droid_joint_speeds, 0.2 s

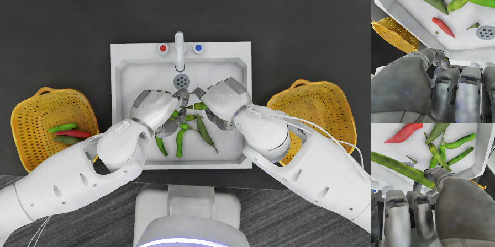R joints 78 -40 -14 93 -92 10 -11, 469 -46 128, -2 19 -98, -93 -35 -5, 14, tips -43 -83 193, -42 -103 192, -24 -75 101, -4 -76 95, 16 -83 86. L joints 76 -43 -14 102 -76 -7 -29, 463 3 131, 6 -49 -87, 100 2 6, 2, tips -39 88 191, -39 96 190, -21 73 101, -1 75 98, 17 80 87. Camera 435 -1 856, -2 1 -100, 1 -100 -1

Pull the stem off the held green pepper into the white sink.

[0.00, 0.00, 0.00, 0.00, 0.00, 0.00, 0.00, 0.86, 0.000, 0.000, 0.000, 0.000, 0.000, 0.000, 0.000, 0.000, 0.000, 0.000, 0.000, 0.000, 0.000, 0.000, 0.000, 0.00, -0.04, 0.00, 0.02, 0.00, 0.00, 0.02, 0.98, 0.000, 0.000, 0.000, 0.000, 0.000, 0.000, 0.000, 0.000, 0.000, 0.000, 0.000, 0.000, 0.000, 0.000, 0.000]
